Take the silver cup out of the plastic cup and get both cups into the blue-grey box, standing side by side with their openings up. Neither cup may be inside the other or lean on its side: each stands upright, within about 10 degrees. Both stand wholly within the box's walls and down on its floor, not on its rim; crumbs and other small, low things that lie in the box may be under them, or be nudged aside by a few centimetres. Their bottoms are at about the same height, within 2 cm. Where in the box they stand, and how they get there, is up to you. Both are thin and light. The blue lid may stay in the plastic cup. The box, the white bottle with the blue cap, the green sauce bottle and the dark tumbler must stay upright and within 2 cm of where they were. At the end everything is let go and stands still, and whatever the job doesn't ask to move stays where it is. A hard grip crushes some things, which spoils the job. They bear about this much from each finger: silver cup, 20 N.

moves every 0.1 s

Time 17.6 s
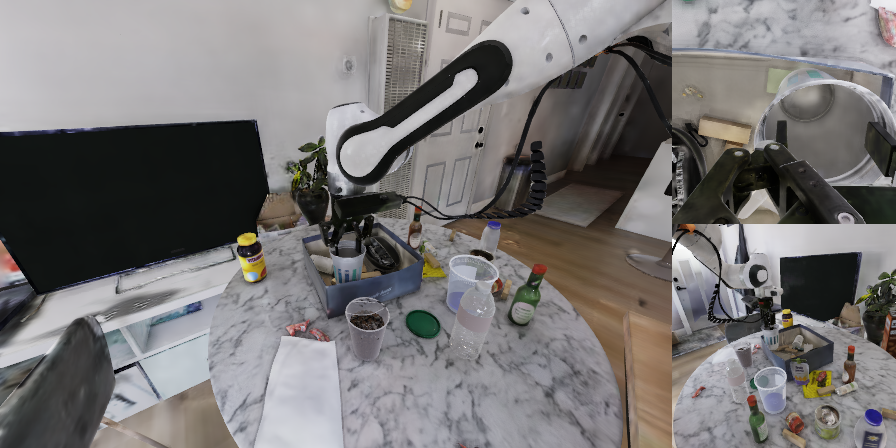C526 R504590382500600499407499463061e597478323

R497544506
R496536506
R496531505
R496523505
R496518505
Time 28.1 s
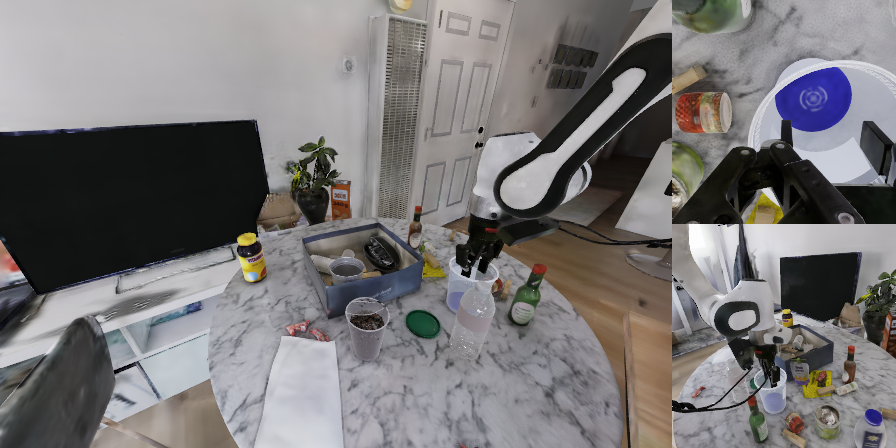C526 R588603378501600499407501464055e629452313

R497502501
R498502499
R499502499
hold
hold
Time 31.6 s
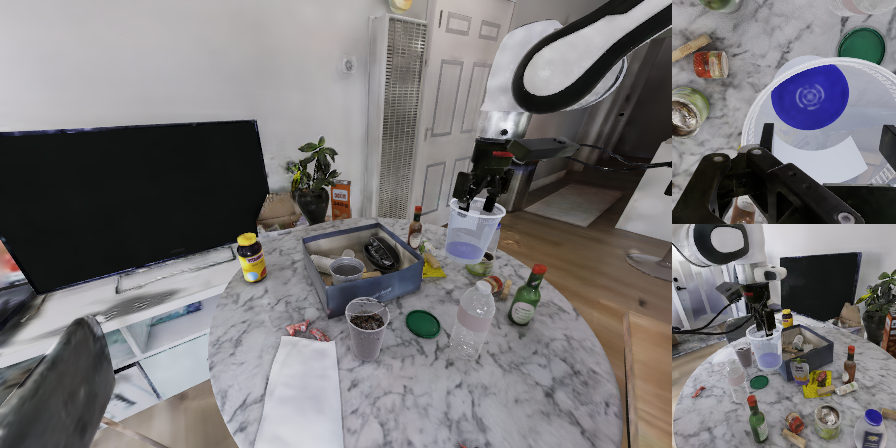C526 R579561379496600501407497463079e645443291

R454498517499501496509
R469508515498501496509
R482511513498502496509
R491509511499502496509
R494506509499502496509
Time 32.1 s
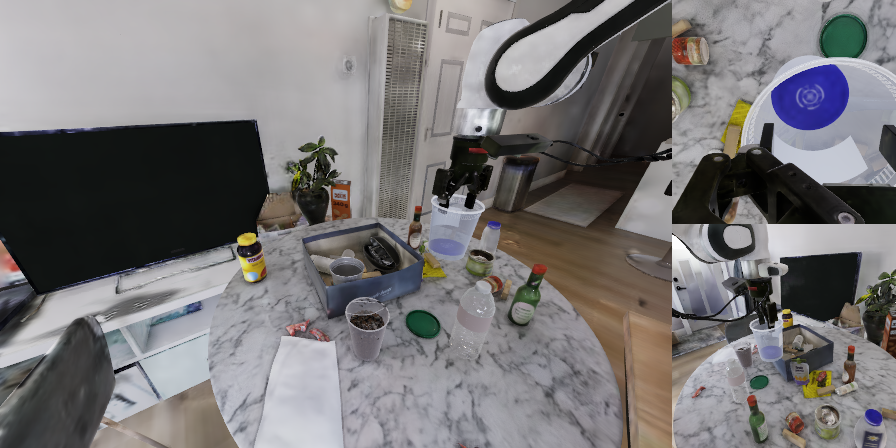C526 R569559382497600501407497462079e640444297

R495504507500501496509
R496503507500501497509
R496504506500501497509
R497504504499501498509
R499503503500501499509
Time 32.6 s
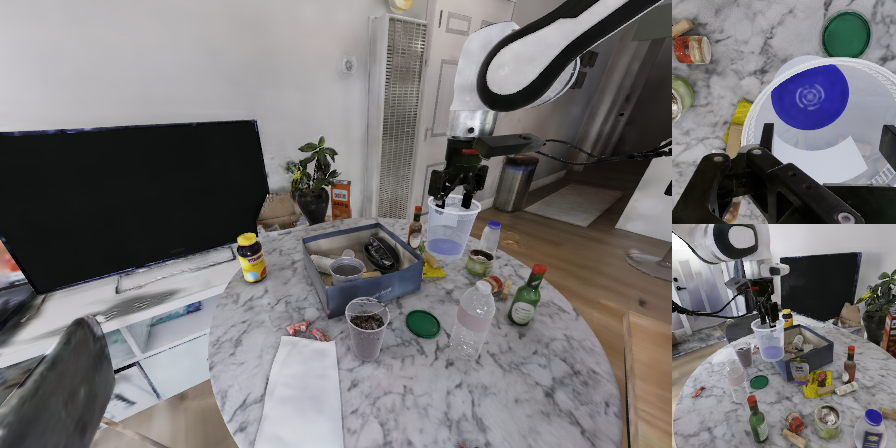C526 R567560383500600500407500463079e638445299

R501501502500500500509
R502499501500500500509
R502498500500500500509
R501498499500500500509
R501499498500499500509
R501499498500499500509
R501499498500499500509
R501499498500500500509
R501499499500500500509
R501499499500500500509
R490499502500500500509
R479499505500500500509
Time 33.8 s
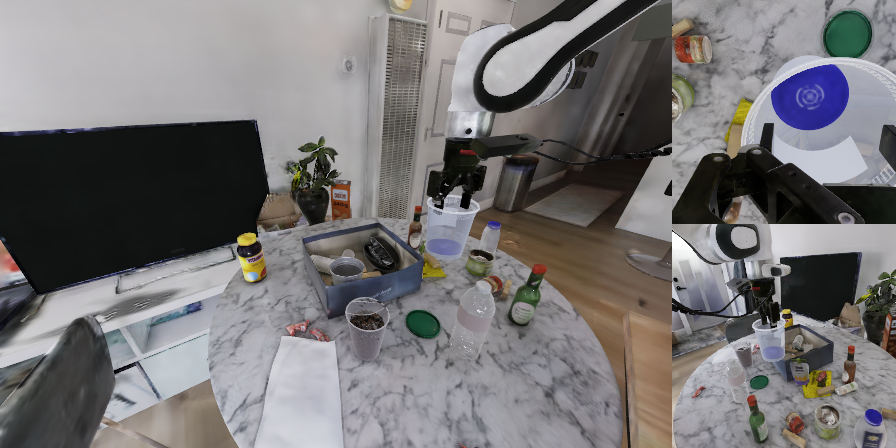C526 R567560384500600500407500463079e636446300

R459499511500500500509
R441502517500500500509
R430505521500501500509
R424509524499501499509
R427512525499501499509
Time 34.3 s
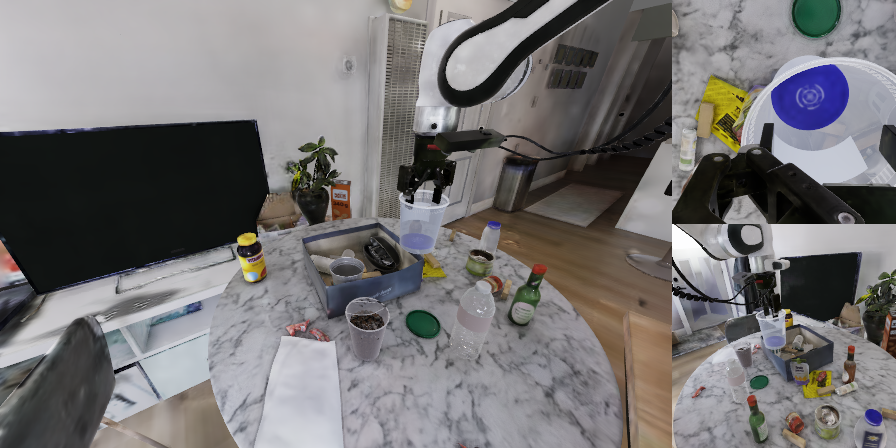C526 R551558387499600501407500462079e629449305

R431514525499501499509
R440520523499501500509
R448525521499502500509
R463535516499502500509
R476542512499502499509
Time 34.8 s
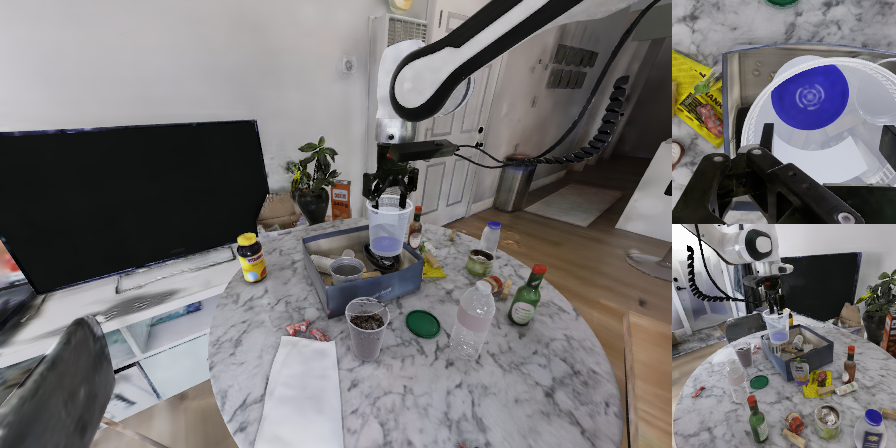C526 R531563393500600501407500462079e616458316

R485548508499501500509
R489550507499501501509
R490550506500501502509
R491550505500501502509
R493550505501501502509
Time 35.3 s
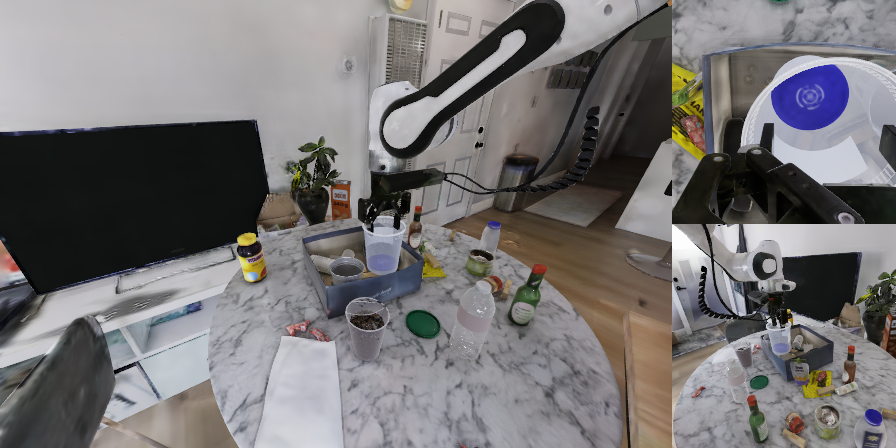C526 R529581394502600500407501462079e610466321

R494551504501501502509
R495549503501501502509
R496547502501502502509
R496541501500502502509
R497536501501502502509
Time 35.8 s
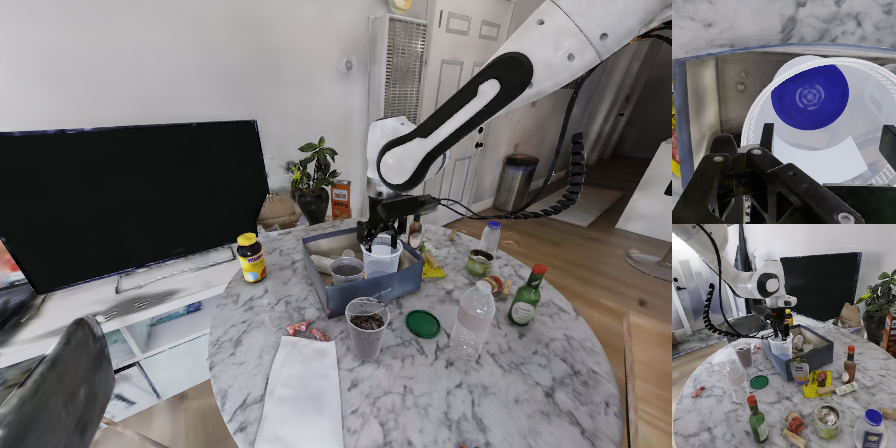C526 R529596394501600500407501462079e606472325

R497528502501502502509
R497522502501502502509
R497515502500502501509
R497511502500501501509
R497508502501501501509
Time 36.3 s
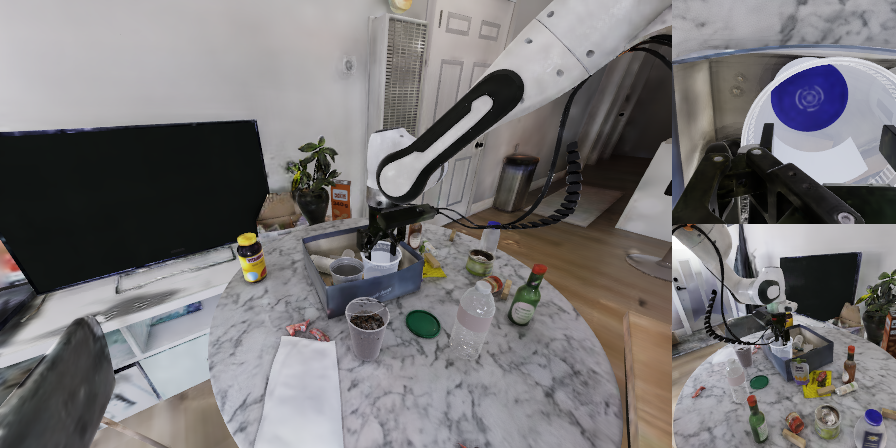C526 R529601394501600500407501462079e605474327

R497507502501501501509
R497507502500502501509
R497507502500502502509
R497507502500502502509
R497505502500501502509
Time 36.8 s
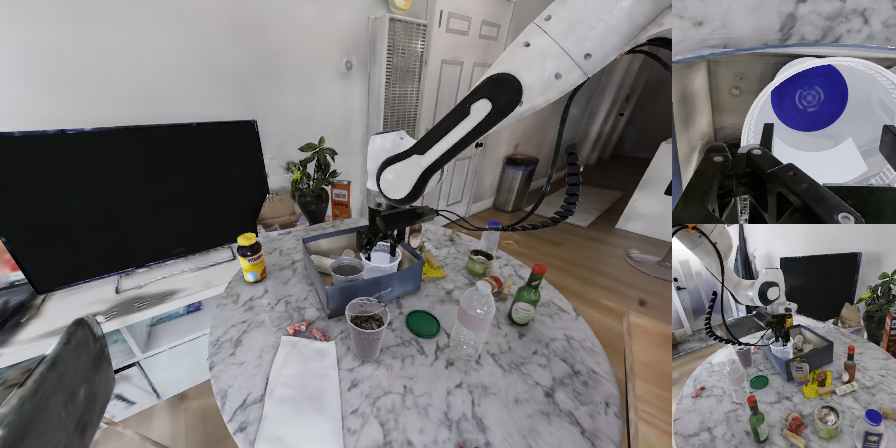C526 R528602394501600500407501463079e604475327

R498503501500501501509
R499503500500500501509
R499503500500500501509
R499503500499500501509
R500502499499500500509
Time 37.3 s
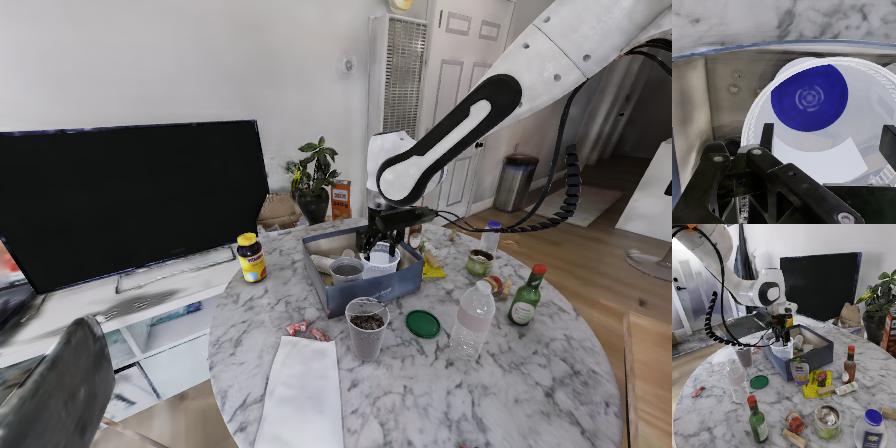C526 R528602395500600501407500463079e604475327

R500502499499500500509
R500502499499500500509
R500502499499500500509
R500501499499500500509
R500501499500500500509
R500501499500500500509
R500501499500500500509
R500501499500500500509
R500501499500500500496
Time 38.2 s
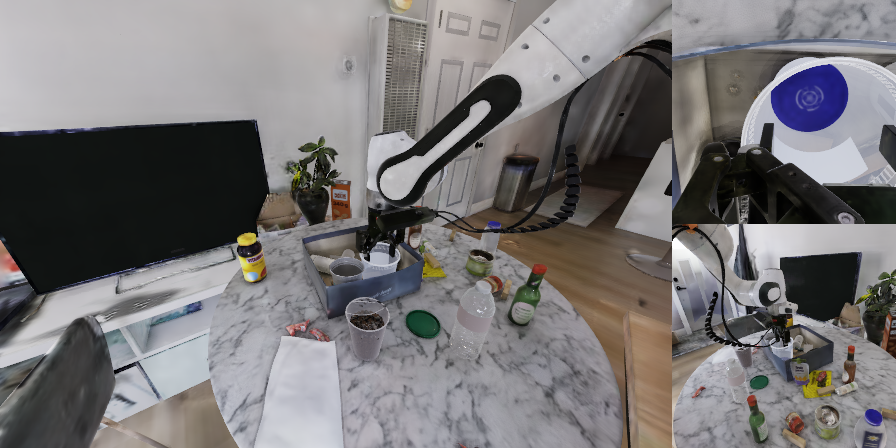C526 R528603395500600500407500464079e604475327

hold
hold
hold
R499496501
R499492501
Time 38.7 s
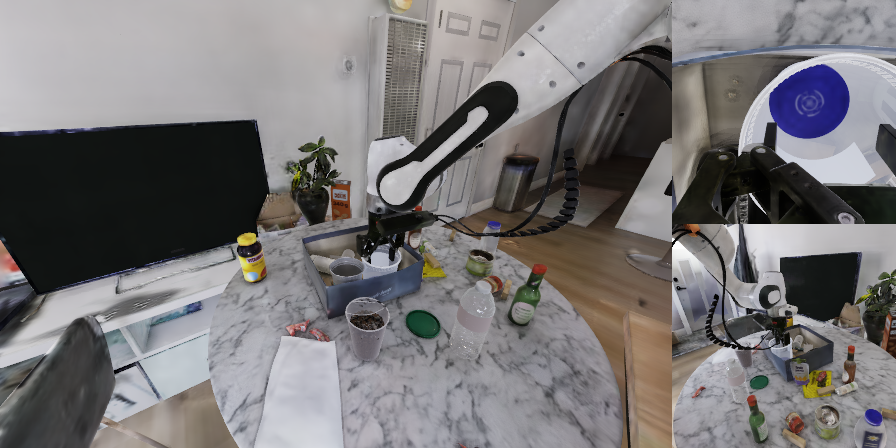C526 R528605394500600500407500464075e604476328

R499491501
R500492500
R501493499
R502494498
R503496498
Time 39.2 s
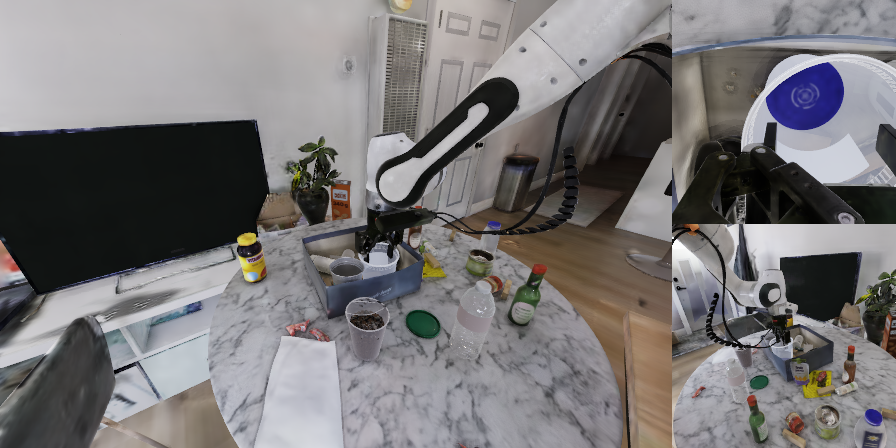C526 R527603395499600501407499464075e604476328

R503491497
R504485497
R504470496
R504457496
R504441496
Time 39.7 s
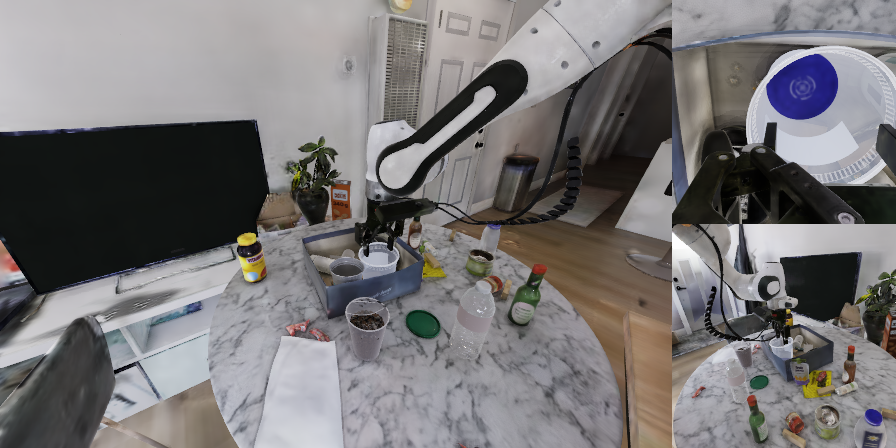C526 R527595396499600501407500464075e606472326

R504431495
R504432495499499499514
R504438495499499499514
R503454497499499499511
R502469498
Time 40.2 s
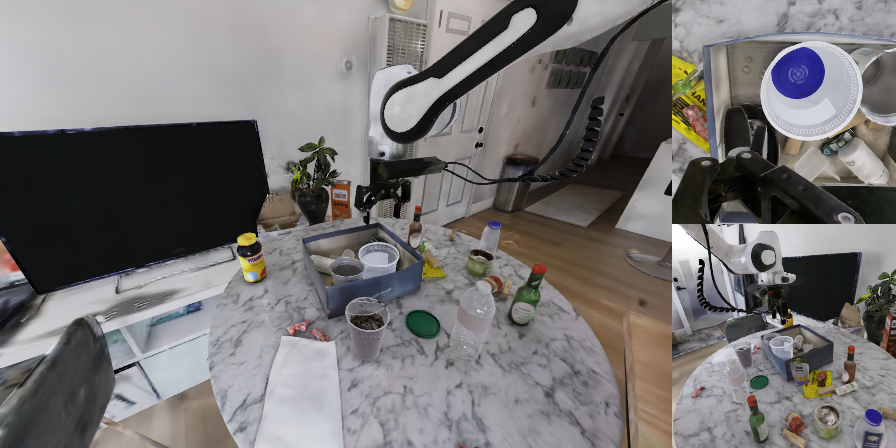C526 R528571395499600501407500464089e612463320

R500486499
R500497500
R499502500
R499503500
R499503501
R498503501
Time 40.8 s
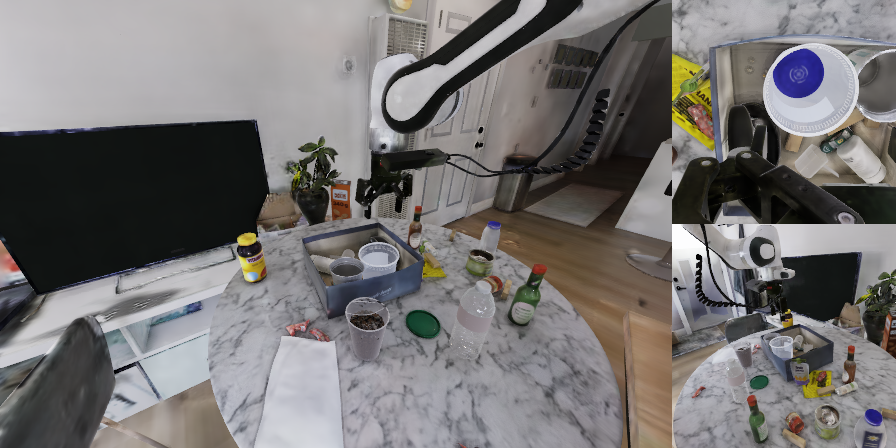C526 R528568394499600501407500464089e613462319

R498503501
R497502502
R497502502
R497502502
R498502502
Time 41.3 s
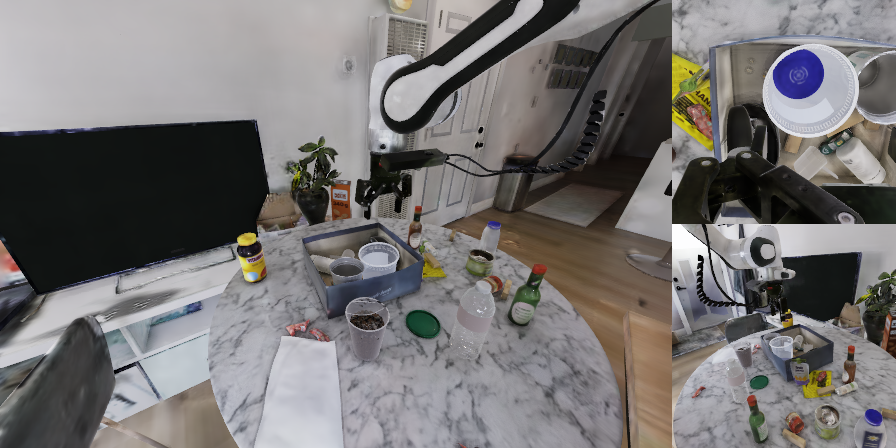C526 R528568394500600500407500463089e613462319

R499501501
hold
hold
hold
hold
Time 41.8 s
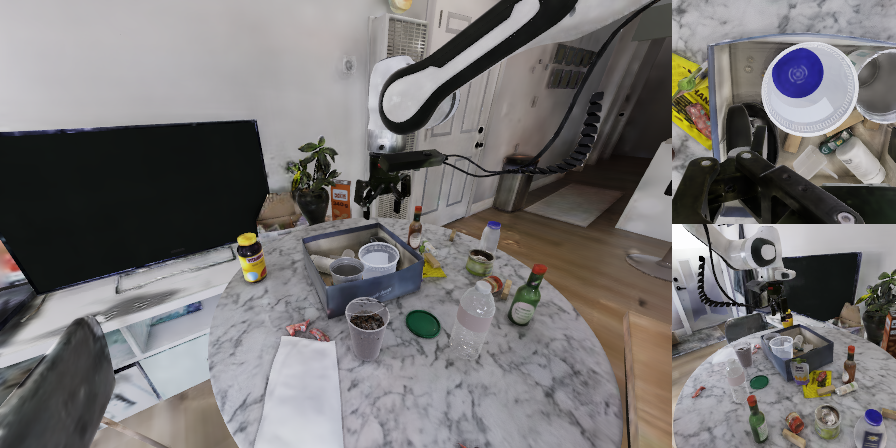C526 R528569395500600500407500463089e612463319

hold
hold
hold
hold
hold
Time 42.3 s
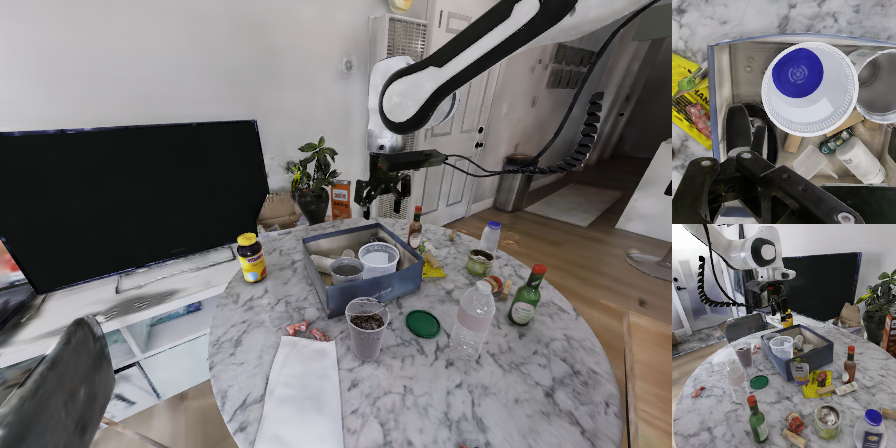C526 R528569395500600500407500463089e612463319

hold
hold
hold
hold
hold
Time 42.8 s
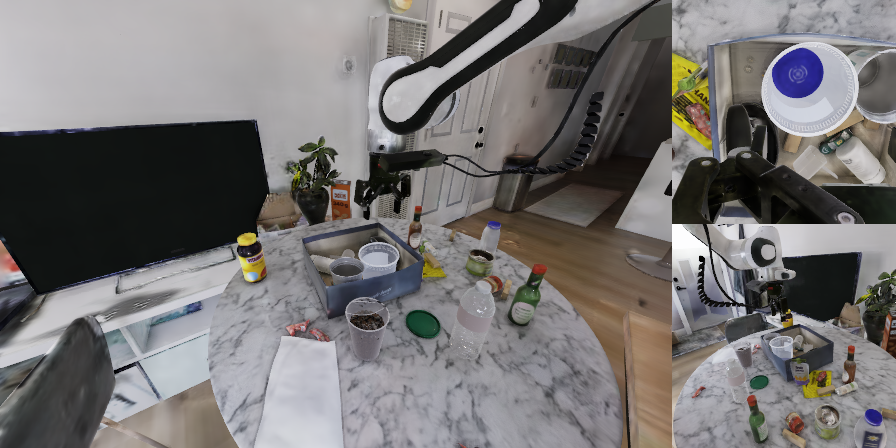C526 R528569395500600500407500463089e612463319

done
